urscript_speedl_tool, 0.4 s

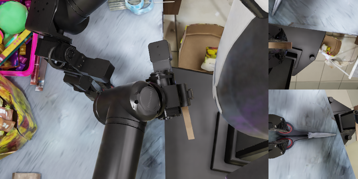R -84 950 273, 40 90 -16, -39 1 -92, 18. L 133 904 256, 30 91 28, 94 -33 8, 16. Camera 966, 0 96 29, 100 0 0

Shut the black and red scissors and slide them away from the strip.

speedl(in_tool([-0.002, -0.003, -0.001, 0.00, -0.01, 0.00]), a=5) # right
rq_move(255) # right
speedl(in_tool([-0.209, -0.157, -0.086, 0.46, -0.76, 0.17]), a=5) # left
rq_move(251) # left
